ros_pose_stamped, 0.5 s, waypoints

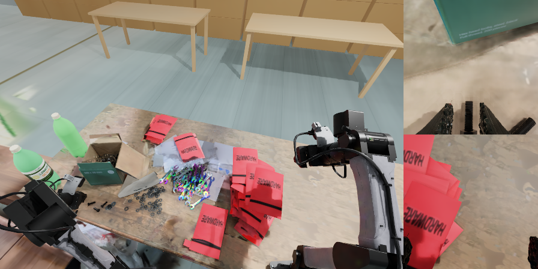R 274 -347 323, 50 2 -87, 1 -100 -1, 94. L 326 571 31, 58 -13 -80, -26 -96 -3, 24. Camera -123 46 867, 70 -3 -71, -5 -100 0
right_pose: {position: {x: 0.2739, y: -0.3471, z: 0.3225}, orientation: {x: -0.966, y: -0.005, z: -0.257, w: 0.008}}
right_gripper: {position: 0.0940}
left_pose: {position: {x: 0.3261, y: 0.5714, z: 0.0312}, orientation: {x: 0.941, y: -0.132, z: 0.312, w: 0.026}}
left_gripper: {position: 0.0240}

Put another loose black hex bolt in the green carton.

right_pose: {position: {x: 0.2739, y: -0.3469, z: 0.3227}, orientation: {x: -0.966, y: -0.006, z: -0.257, w: 0.008}}
left_pose: {position: {x: 0.3292, y: 0.5714, z: 0.0114}, orientation: {x: 0.943, y: -0.120, z: 0.307, w: 0.046}}
left_gripper: {position: 0.0249}
